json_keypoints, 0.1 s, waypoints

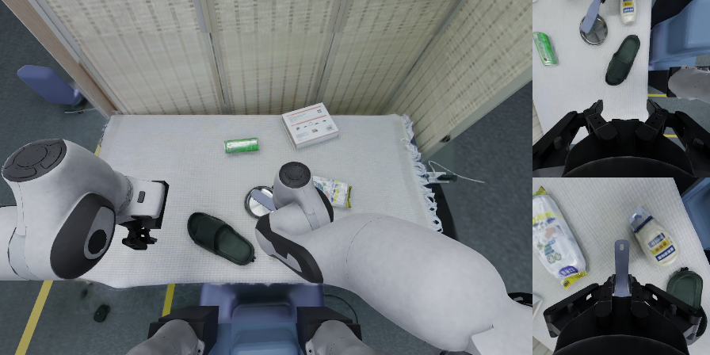R 409 -92 98, 0 -1 -100, -82 57 -1, 24. L 328 246 305, -3 -3 -100, -100 1 3, 85. Camera 207 -24 887, 39 -1 -92, 0 -100 1
{"right": {"points": [408.5, -91.5, 218.0, 427.3, -105.0, 98.1, 390.7, -79.8, 97.8]}, "left": {"points": [330.9, 249.4, 424.5, 275.4, 246.3, 305.9, 380.3, 245.6, 303.2]}}

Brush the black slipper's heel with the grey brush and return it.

{"right": {"points": [415.5, -84.6, 177.7, 424.0, -90.1, 57.7, 407.5, -78.7, 57.6]}}
